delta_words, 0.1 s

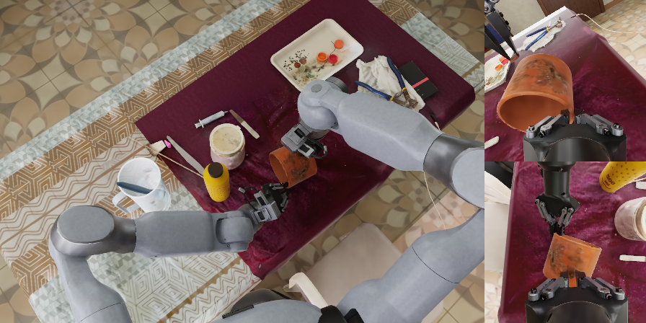R 157 1008 420, -3 100 6, -73 -6 68, 12. L 145 1131 371, 57 57 59, 44 40 -81, 8. Camera 1158, 0 93 37, 100 0 0

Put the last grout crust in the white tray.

R left 1 up 2 away 1 tipaway 0 close 7 L right 0 tipaway 0 close 8
